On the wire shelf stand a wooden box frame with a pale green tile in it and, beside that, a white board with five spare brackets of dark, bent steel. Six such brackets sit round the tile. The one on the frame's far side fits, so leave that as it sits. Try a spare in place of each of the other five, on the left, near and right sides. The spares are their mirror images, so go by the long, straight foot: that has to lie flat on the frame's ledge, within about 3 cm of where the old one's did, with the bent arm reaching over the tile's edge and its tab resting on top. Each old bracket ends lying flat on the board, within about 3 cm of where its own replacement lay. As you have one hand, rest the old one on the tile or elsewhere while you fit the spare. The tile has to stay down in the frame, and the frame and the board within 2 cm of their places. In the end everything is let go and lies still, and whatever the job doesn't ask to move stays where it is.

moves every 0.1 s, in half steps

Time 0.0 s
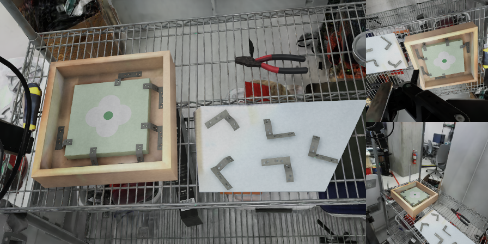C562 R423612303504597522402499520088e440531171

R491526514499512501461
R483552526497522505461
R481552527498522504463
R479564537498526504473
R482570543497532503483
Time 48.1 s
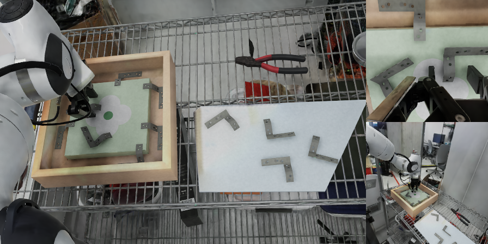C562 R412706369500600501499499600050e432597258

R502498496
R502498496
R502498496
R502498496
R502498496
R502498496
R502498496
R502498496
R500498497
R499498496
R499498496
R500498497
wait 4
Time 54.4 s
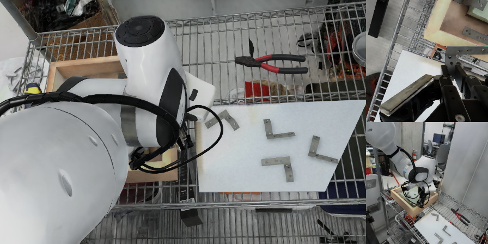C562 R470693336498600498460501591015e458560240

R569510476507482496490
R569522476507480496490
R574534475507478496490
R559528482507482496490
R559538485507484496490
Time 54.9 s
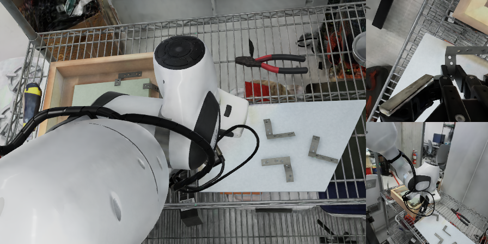C562 R482697329497600498452501588015e464559238

R559548488507482496490
R561556491507482496490
R555556496507484496490
R547556504507486496490
R535552509507488496490
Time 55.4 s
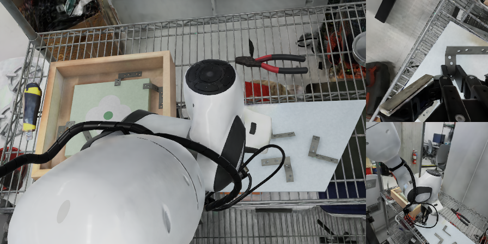C562 R491705323497600498446500584015e468562238

R528548513509490495490
R525542516509490495490
R525536516507490496490
R523528517507492496490
R520526520507494496490
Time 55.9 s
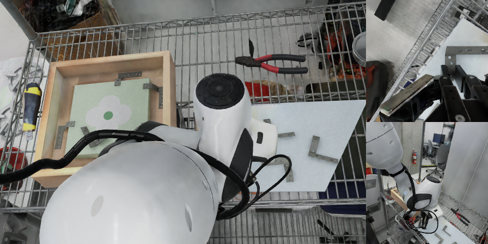C562 R493710322497600498444500583015e471565240

R516526524507494496490
R514528525507494496490
R513530526507494496490
R515528526507494496490
R515522526506494495490
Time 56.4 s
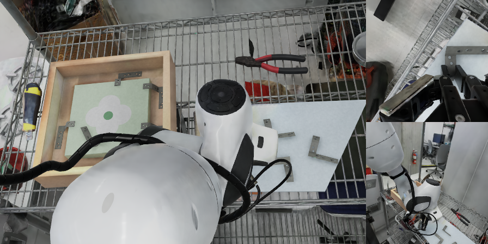C562 R493713321497600498444499583015e471566241

R517518528506494495490
R517514531507494493490
R517512531509496495490
R517512531507496496490
R517512528506496495490
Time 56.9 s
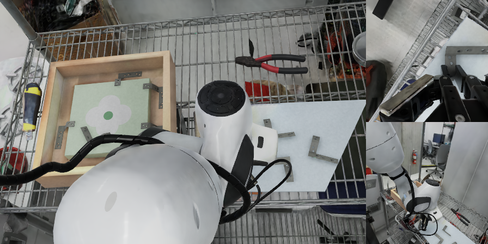C562 R493714322497600500443499582015e471567241

R516512524504496496490
R512510516
R508506509
R504502504
hold
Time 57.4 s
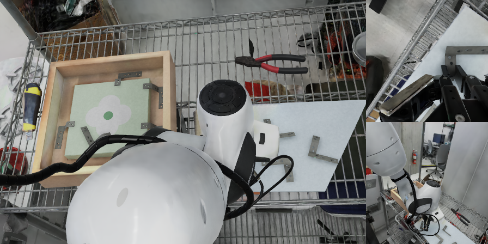C562 R495716325499600502442498581015e472569242

hold
R500498497
R499498496
R499498496
R499498496
R499498496
R499498496
R499498496
R497498497
R497498497
R497498497
R497498497
R497498497
R497498497
R497498497500500500525
R497496497500500500525
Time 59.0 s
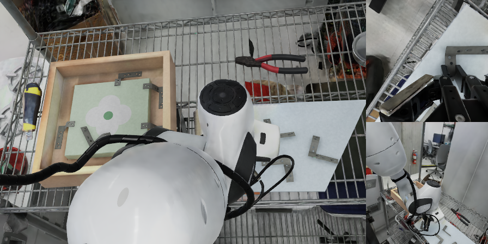C562 R495716325499600502442498582019e472569242

R497484497500500500525
R499472499500500500516
R500456500500498500507
R503442500500494500500
R511450509496480501510
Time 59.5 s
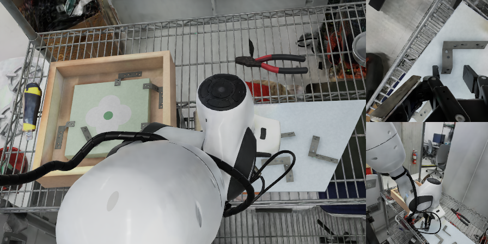C562 R496711326500600502441498580040e472567241

R519464518493466501510
R528480531493454501509
R536494546493448501500
R542504553491446502500
R545514559493444504500
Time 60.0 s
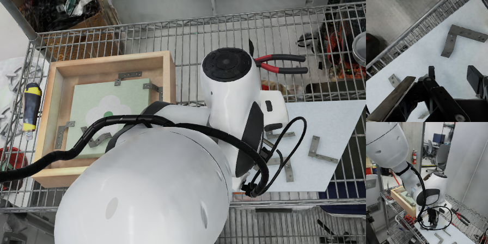C562 R500705330501600498420502560050e473568241

R546520564491444505500
R546522566491444505500
R547522568493444507500
R546522569493444507500
R547522568494444508500
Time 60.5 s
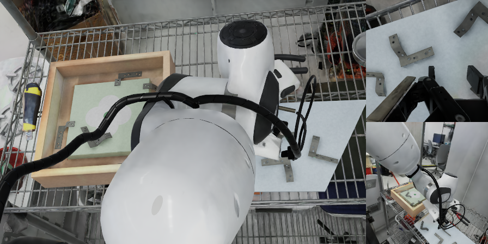C562 R507706339502600492404504527050e477578245

R548520569494444508500
R549524567492446509500
R546526561494452508500
R537526550495466507500
R529534539498478507500
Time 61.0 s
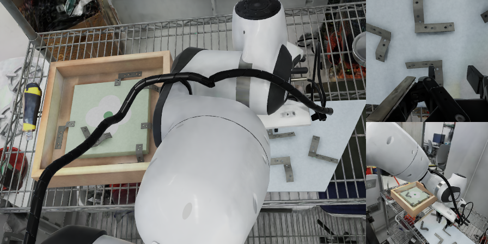C562 R513707347503599488400502497050e480590249

R521538527500488506500
R516540521501492504500
R512538516500494503500
R509528513
R508524512
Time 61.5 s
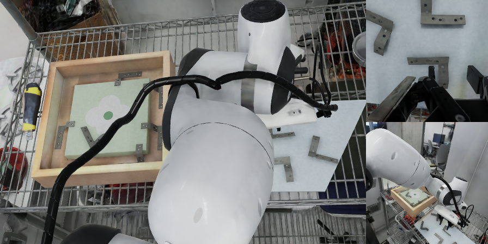C562 R514712349502599488400501492050e480597251

R508524512
R508526509
R507526507
R508520506
R508516506
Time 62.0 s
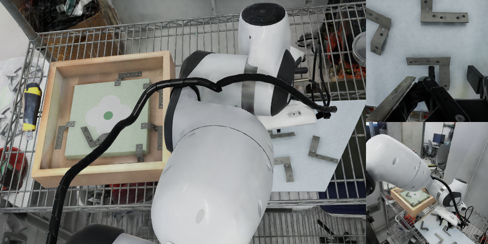C562 R514714349502599488400501492050e480600251

R507512507
R507510507
R505510506
R507510505
R504508504
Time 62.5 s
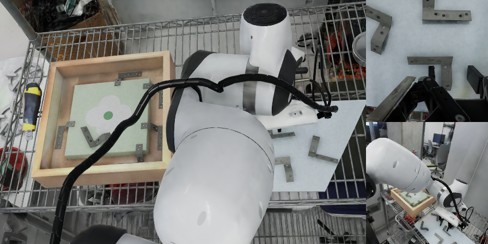C562 R515716350502599488400501491050e480602252

R503504503
hold
hold
R500496497
R500498497
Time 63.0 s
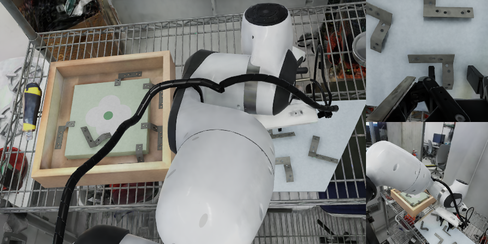C562 R515716350501599488400500491050e480604252

R500498497
R500498497
R500498497
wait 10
R499498496500500500460
R499500496500500500460
R500500497500500500460
R499498499500500500462
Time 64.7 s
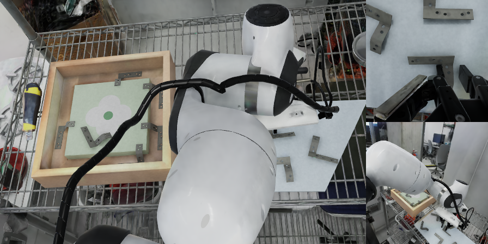C562 R515716350501599488400500491024e480603252

R500486500500500500472
R500476500500500500481
R500462500500500500485
R499450499500500500485
R497460497499502501485
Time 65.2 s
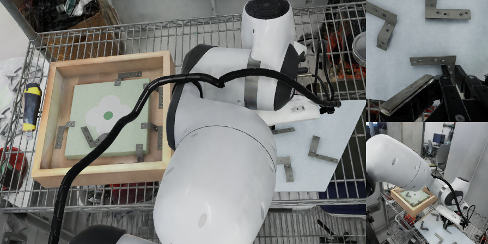C562 R516711350502599488400501491015e480600251

R496474496
R496490496
R496500496
R495504497
R496502498
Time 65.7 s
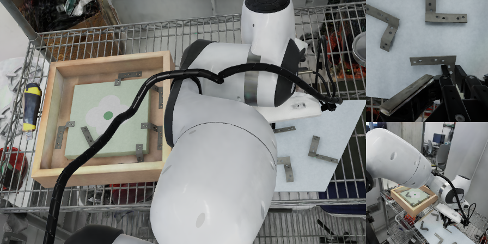C562 R515709349502599487400501491015e481598251

hold
R498498504
R498498504
hold
hold
hold
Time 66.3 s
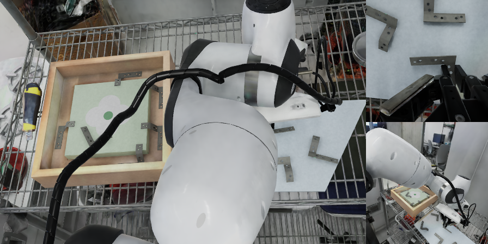C562 R515709350501599487400500492015e480598251

hold
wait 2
R475490499503500500490
R445480495506500500490
R430476493
R417470488507500499490
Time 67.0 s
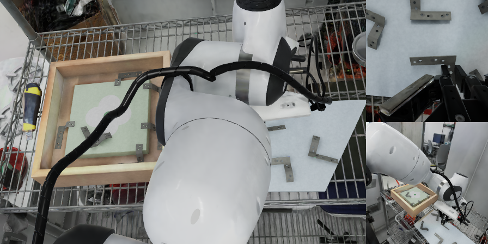C562 R509706350499599488400498492015e479594250

R412466482507502496490
R406466479507502496490
R429474477507500496490
R429474477507500496490
R426472477509500498490
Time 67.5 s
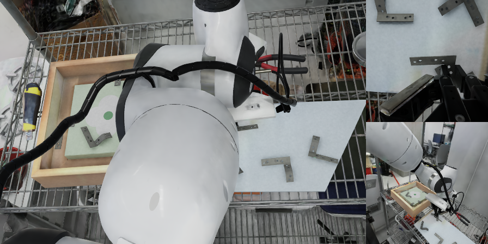C562 R494701349500600491400499493015e475582248

R416470478509502498490
R433476482509500498490
R430474482509500498490
R426472483510500496490
R416470484511502498490
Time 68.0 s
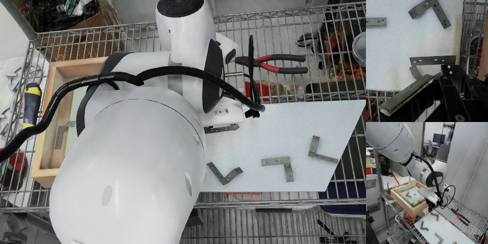C562 R480696347499600494400499494015e471573245

R433476485509502498490
R429480483509500498490
R424484484510500496490
R413486486511502498490
R431490489510500499490
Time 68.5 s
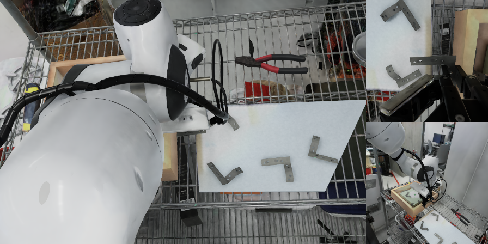C562 R466693345500600497400499496015e466567243

R427492487511500498490
R424494487511500498490
R413496486511502498490
R430496490510500499490
R427496490511500498490
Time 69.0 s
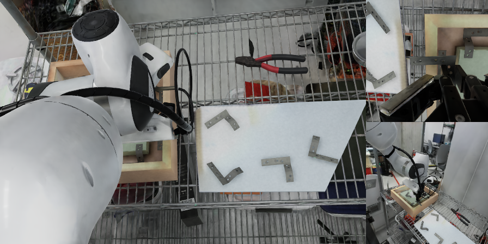C562 R452693343499600500400499497015e460563242

R425496491511500498490
R414498491511500498490
R434498492511500498490
R430502493511500498490
R428506492513500497490
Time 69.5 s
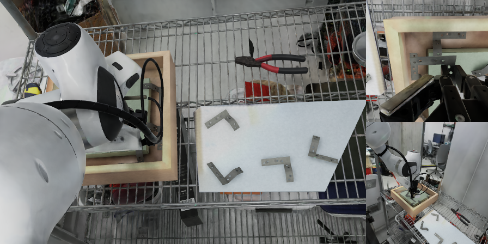C562 R437693341498600503400498498015e455562242

R418510492513500497490
R435506493512498495490
R434506495512498495490
R432508496512498495490
R424510496514500495490
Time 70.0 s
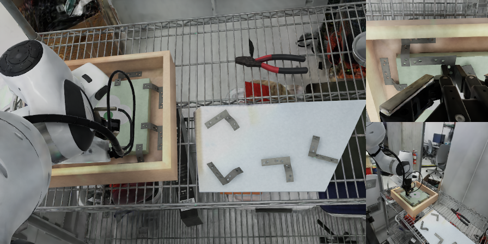C562 R423695339498600506400498500015e449561242

R441508497513498497490
R435510496513498497490
R432512496513498497490
R425514497513500497490
R439512498511498498490
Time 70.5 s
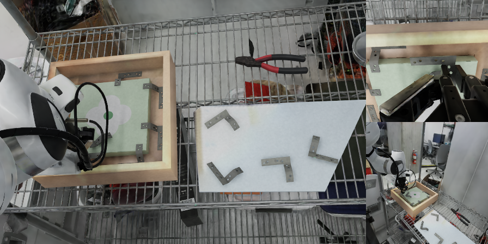C562 R409697337499600509400499501015e443562243

R452524494511498498490
R468532494510498499490
R476538492509498498490
R481534493507496499490
R486534499507496499490
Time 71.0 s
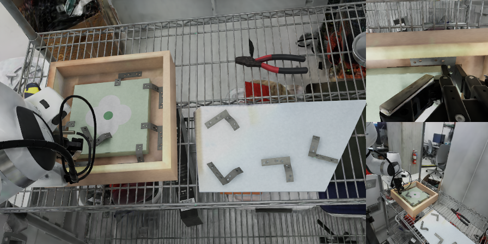C562 R404701334500599510400500502015e439563243

R490530504507496499490
R493532504507496499490
R491532502507496499490
R491528502507496499490
R491528502507496499490
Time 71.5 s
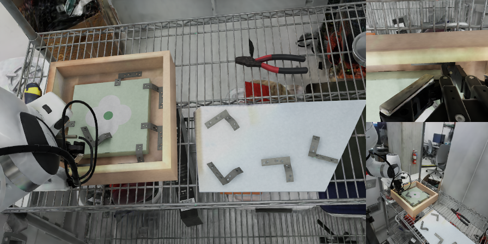C562 R403704334500599511400500502015e438564244

R493528504506496500490
R491528505506496500490
R491524505504496499490
R491520505504496499490
R491518505504496499490
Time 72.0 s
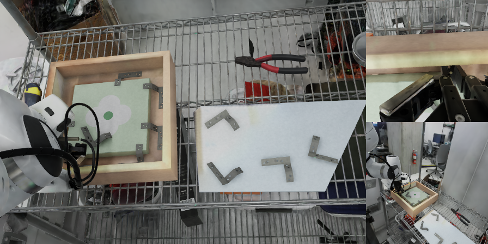C562 R404706334500599512400500502015e438565245

R491516505504496499490
R491516505504496499490
R491516505504496499490
R491514505
R494510505
R497504505
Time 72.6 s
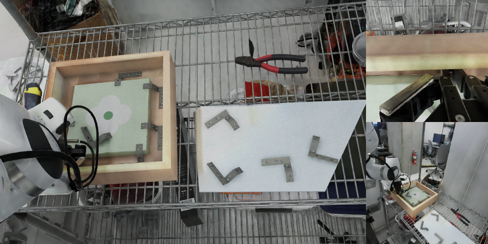C562 R403708334500599513400500500015e437566246

R498502504
R498502504
hold
hold
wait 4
R501500499500500500525
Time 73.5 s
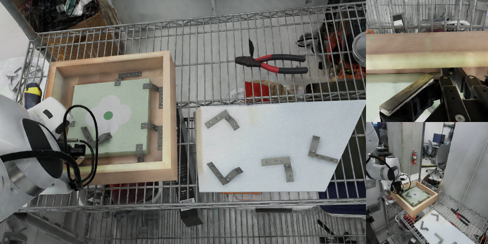C562 R402708335500599514400500500015e437567246

R501500499500500500525
R501488499500500500525
R501474501500500500517
R503454503500500500508
R507438502
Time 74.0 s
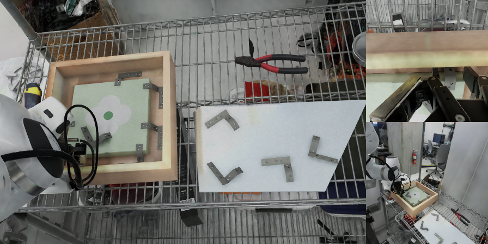C562 R402707336500599514400500500040e437567246

R539440495497500500510
R569444490494500500510
R568458483492498500508
R579468475489496499500
R583476469489496499500
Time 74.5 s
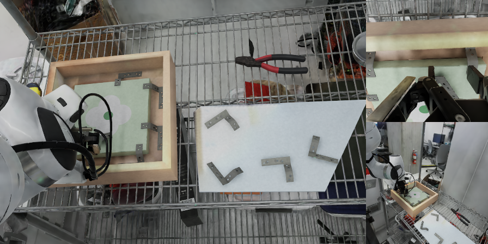C562 R413703339501599515400501502050e442564245

R590478468487496501500
R595478469487496501500
R598478469487496501500
R595478469487494501500
R564476470489494502500
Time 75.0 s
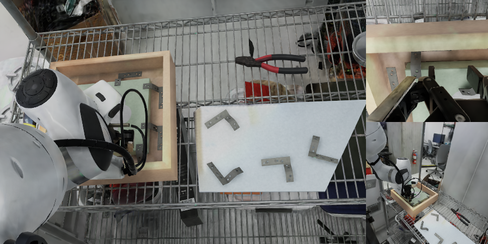C562 R431704339502599511400502502050e450564244

R554480471489494502500
R544482471490496504500
R543486473490496504500
R537486475490496504500
R524496476491494502500
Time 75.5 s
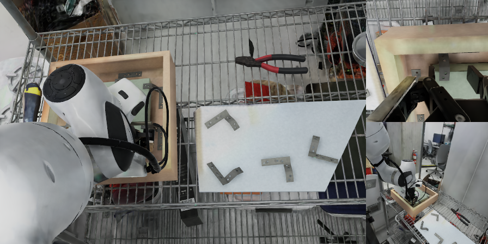C562 R441705338502600509400502502050e454564244

R511502477493494504500
R501506477493494504500
R500508482493496504500
R499504484496496504500
R501502489496496504500
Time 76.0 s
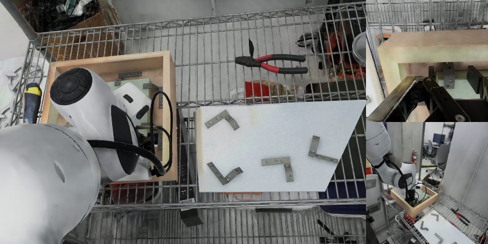C562 R442708336502600507400502501050e455565245

R500506492497496503500
R500510492
R502504496
hold
R501490501
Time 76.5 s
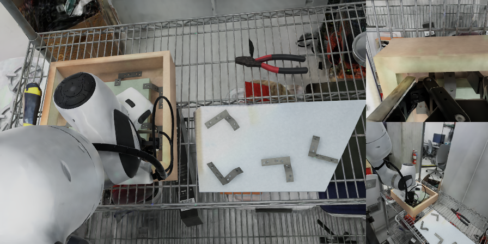C562 R442711335502600506400502501050e455567246

R503488503
R501488501
R501488501
R501490499
R500490497
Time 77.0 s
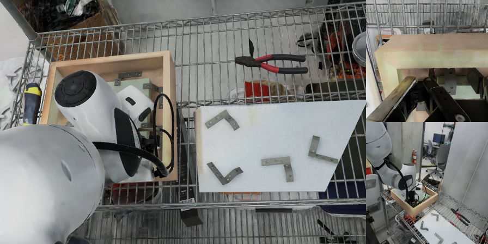C562 R442710335501600506400502499050e455567246

R499492496
R499492496
R498494494
R496496493
R498498491
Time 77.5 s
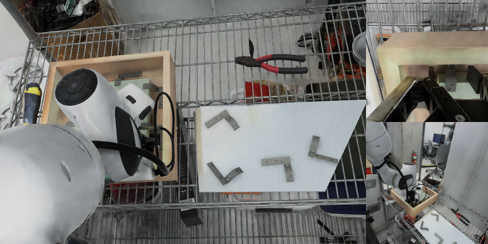C562 R442709336501600507400501499050e455566245

R498500491
R500500492
R500500494
hold
hold
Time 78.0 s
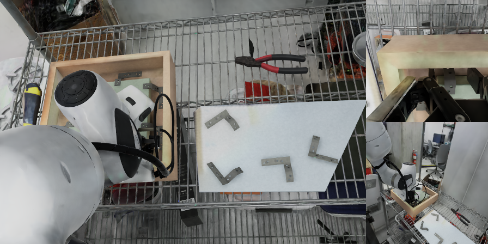C562 R442709335501600506400501499050e455566245

hold
hold
R500500500500500500460
R500500500500500500460
R500500500500500500460
R500502500500500500462
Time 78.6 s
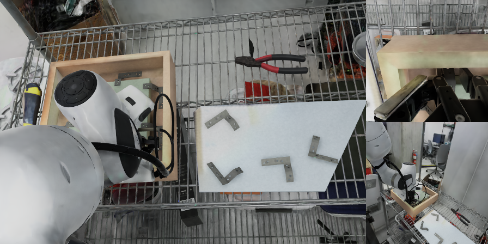C562 R442709335501600506400501499024e455565245

R501486501500500500472
R501470501500500500481
R501448510499502501485
R501432516497504500485
R498438528494516502485
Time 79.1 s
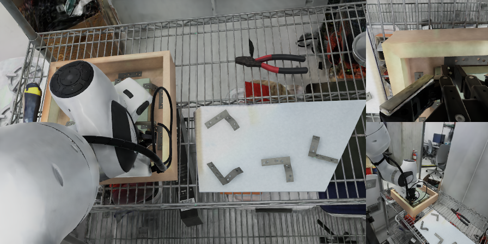C562 R441703336500600506400500501015e455563243

R496450538494526505490
R493470549491540508490
R491486553490548509490
R490498557488554511490
R484508563488556511490
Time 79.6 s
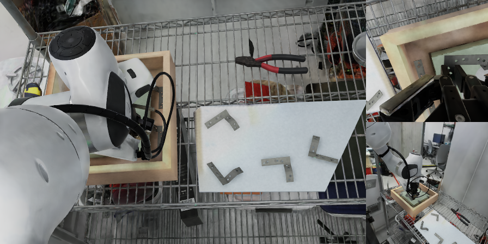C562 R441694342495600502403494525015e455563243

R481516565487558509490
R480522568485558508490
R483524568484558506490
R486526569484558506490
R487526570483558505490
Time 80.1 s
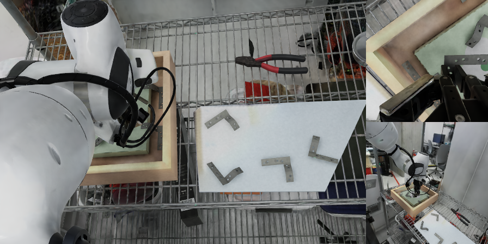C562 R438694350487599497418491557015e454570248

R489526569481558503490
R490526570481558503490
R489528569480556502490
R491528556486542499490
R494536548487534498490
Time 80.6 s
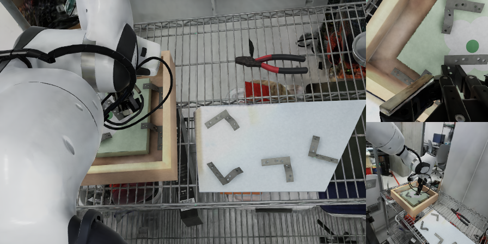C562 R436695359481598491440495580015e453581253

R495540539490528498490
R497540535490526498490
R498536528493518495490
R500536521495512494490
R501536516496508496490
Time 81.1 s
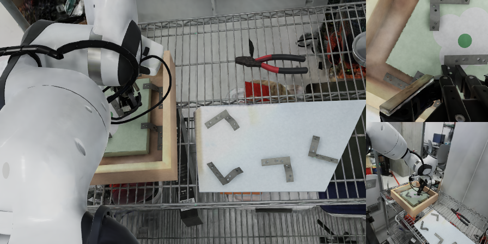C562 R435698362479597490448497585015e452588256

R501538513496508496490
R501538510496506496490
R502534509498506494490
R502528509498506494490
R502524509498506494490
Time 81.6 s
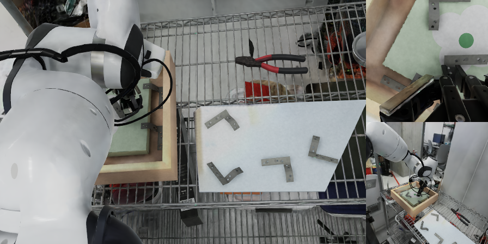C562 R435701362478597490449498586015e452591257

R504520510498506494490
R502520509498506494490
R502520509498504494490
R501518507498504494490
R500512506
